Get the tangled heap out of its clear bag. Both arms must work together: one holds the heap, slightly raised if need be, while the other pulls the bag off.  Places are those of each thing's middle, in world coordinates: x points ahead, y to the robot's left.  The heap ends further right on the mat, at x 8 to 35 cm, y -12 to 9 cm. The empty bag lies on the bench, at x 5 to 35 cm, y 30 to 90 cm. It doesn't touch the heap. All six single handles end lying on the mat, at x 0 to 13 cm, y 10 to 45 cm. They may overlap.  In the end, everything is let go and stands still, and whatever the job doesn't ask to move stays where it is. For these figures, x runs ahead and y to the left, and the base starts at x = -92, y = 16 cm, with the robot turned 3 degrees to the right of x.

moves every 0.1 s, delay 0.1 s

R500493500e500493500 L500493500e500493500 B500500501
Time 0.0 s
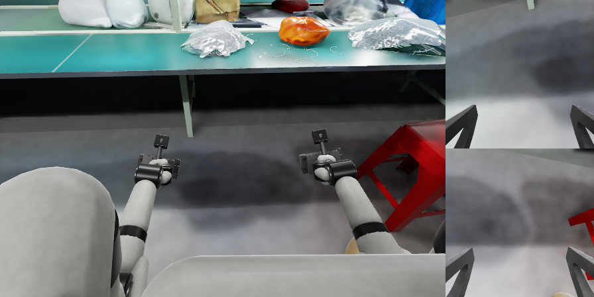C546 R587654387516562577597475501090e575604268 L444659384488567573598520497089e454605267

R498486501e500486500 L498486499e500486499
R498480500e500480500 L498480499e500480500
R499478500e500478500 L498479499e500478500
R500478500e500478500 L499478499e500477500
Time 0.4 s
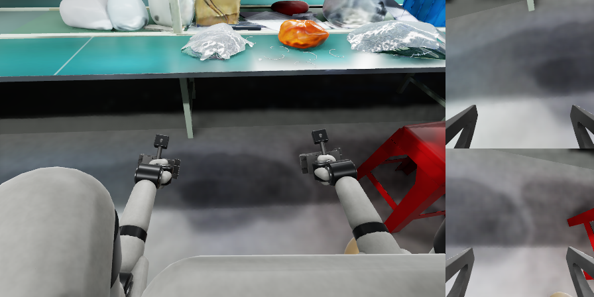C545 R587652387515562577597475501090e575603268 L444657384488567573598520498089e454603267

R499478501e499478500 L499478499e500478500
R499478500e499478500 L498478499e500478500
R499478500e500477500 L498478499e500477500
R499478500e500477500 L498478499e499477500
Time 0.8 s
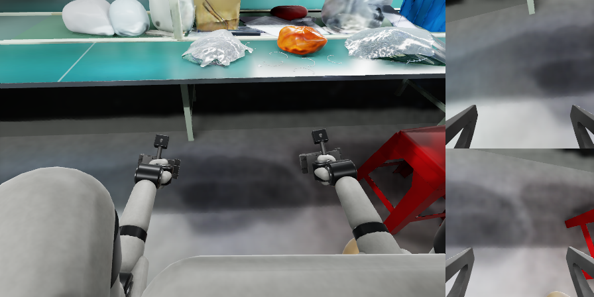C546 R587650390515562577597475501090e576601271 L444655386488567573598520498089e455602270

R499477501e500477501 L499478499e500478500
R499478501e500478500 L499478499e500478500
R499478501e500478500 L498479499e500478500
R499478500e500478500 L498479499e500478500
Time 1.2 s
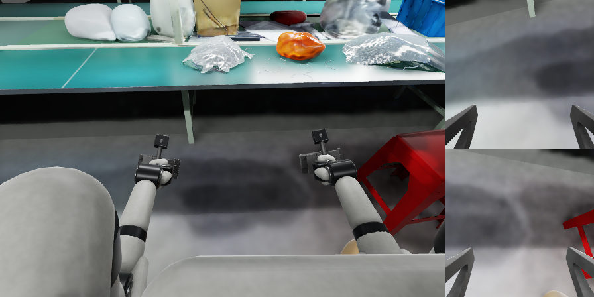C545 R589651386516562577597475500090e576601267 L446655384489567573598520497089e455602267

R499478500e500477500 L498478499e500477500
R499478500e499477500 L499478499e500477500
R499478500e499477500 L499478499e500477500
R499478500e500478500 L499478499e500478500
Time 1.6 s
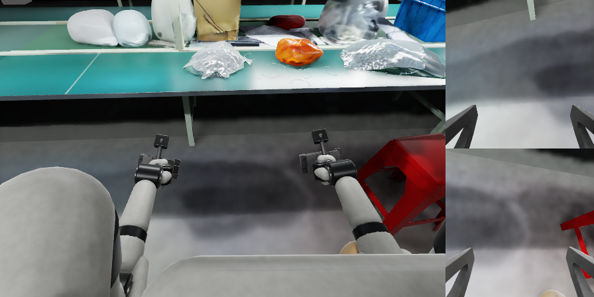C546 R587651389515562577597475501090e575602270 L444656385488567573598520498089e454602268

R499478501e500478500 L499478499e499478499
R499478501e500478501 L499478499e500478500
R499478500e500478500 L499478499e500478500
R499478500e500477500 L499478500e500477500
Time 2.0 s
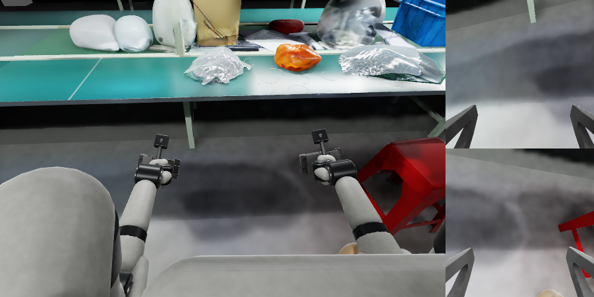C545 R590651389515562577597475501090e579601270 L446655385488567573598520498089e458602268

R499478500e500477500 L499478500e500477500
R499478501e499477500 L499478499e500478500
R499478501e499478500 L499477499e500478500
R499478500e500478500 L499478499e500478500
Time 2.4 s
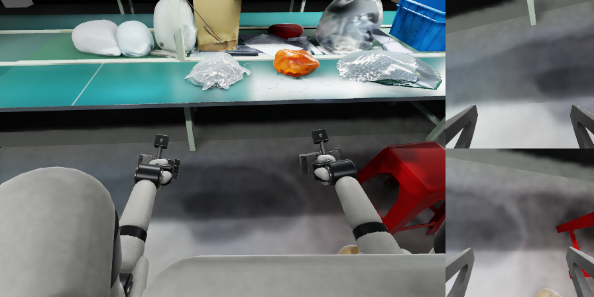C546 R589653389515562577597475502090e578604270 L446658385488567573598520498089e457605268

R499478500e500478500 L498478500e500477500
R499478500e500477500 L499478500e499477500
R499478501e500477500 L499478499e500477500
R499478501e500477500 L499477499e500478500
